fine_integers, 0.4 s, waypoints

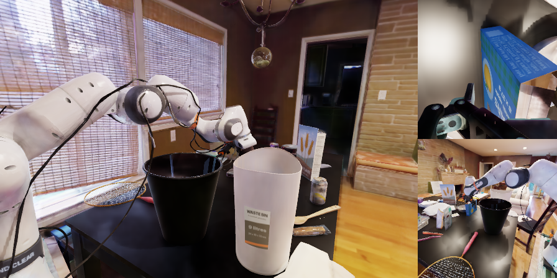R 843 -80 134, 27 -17 -95, 94 25 22, 88. Camera 18 -608 517, 69 69 -21, 71 -71 0
84261,-8006,13381,17541,22096,509,8843

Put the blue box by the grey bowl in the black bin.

83785,-9652,13821,17822,22850,32,8871
